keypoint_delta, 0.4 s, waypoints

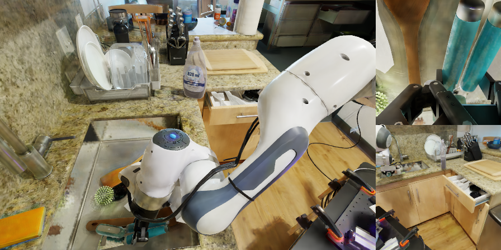R -133 577 170, -32 93 -20, 16 -16 -97, 51. Camera 680, 2 68 73, 100 -2 0

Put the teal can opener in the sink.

R496530496499490468487506546
